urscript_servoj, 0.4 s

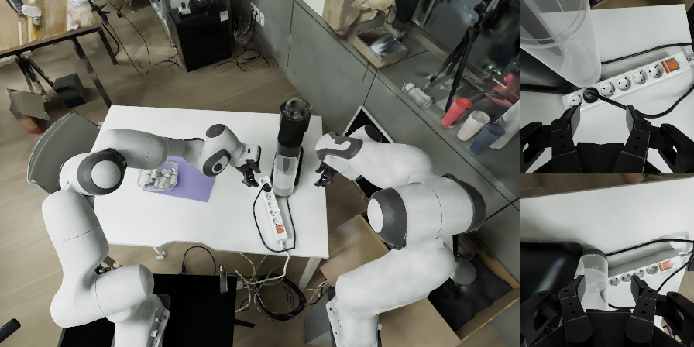R joints 12 -1 -4 -145 38 144 30, 468 -292 235, 8 37 -92, -98 21 0, 55. L joints 22 43 -55 -117 25 153 8, 497 -42 194, -3 -42 -91, -99 15 -4, 55. Camera -184 -35 1302, 53 -2 -84, -3 -100 0
servoj([0.2089, -0.0241, -0.0664, -2.5302, 0.6705, 2.5158, 0.5207]) # right
rq_move(90) # right
servoj([0.3843, 0.7534, -0.9632, -2.0363, 0.4341, 2.6672, 0.1381]) # left
rq_move(91) # left

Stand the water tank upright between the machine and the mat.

servoj([0.2504, 0.2232, -0.0274, -2.3411, 0.8288, 2.5761, 0.4595]) # right
servoj([0.2934, 0.9886, -0.9722, -1.6938, 0.4008, 2.4778, 0.2864]) # left
